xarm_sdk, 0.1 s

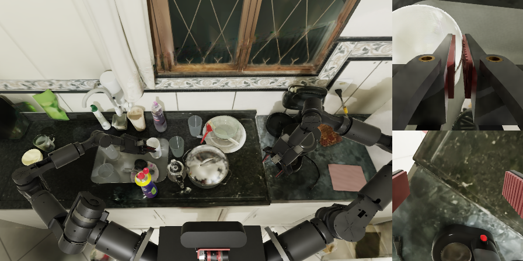R 297 -302 242, -10 14 -99, 82 58 0, 84. L 503 306 30, 18 -59 -79, -98 -19 -8, 6. Camera -86 34 1227, 52 1 -86, 0 -100 -1
right.set_servo_cartesian([297.4, -302.0, 241.9, 179.8, -9.7, 125.4])
right.set_gripper_position(833)
left.set_servo_cartesian([502.9, 306.3, 29.6, -174.5, -37.8, -82.5])
left.set_gripper_position(59)

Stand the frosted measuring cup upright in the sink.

right.set_servo_cartesian([297.5, -302.0, 242.0, 179.8, -9.7, 125.4])
right.set_gripper_position(850)
left.set_servo_cartesian([502.9, 306.3, 15.7, -174.7, -37.6, -82.4])
left.set_gripper_position(23)
